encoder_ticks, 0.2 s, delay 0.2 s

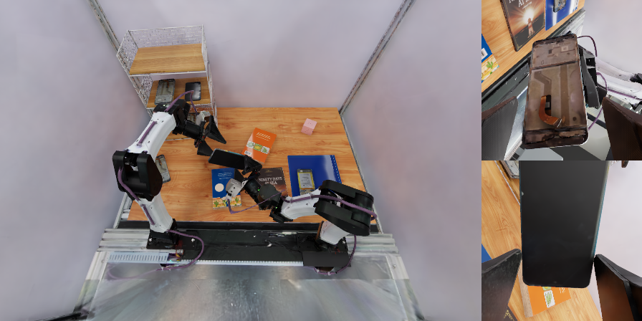R joints 66 95 28 69 26 -56, 266 24 188, 76 64 6, 32 -47 82, 76. L joints -7 107 97 -74 59 -16, 314 114 243, -5 -86 -50, 11 -50 86, 84. Camera -114 11 864, 51 2 -86, 2 -100 -1
2795,3133,2370,2838,2339,1409,76,1969,3264,3151,1208,2724,1870,84

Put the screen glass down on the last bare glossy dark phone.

2795,3133,2370,2837,2339,1409,61,1968,3233,3112,1211,2729,1879,84
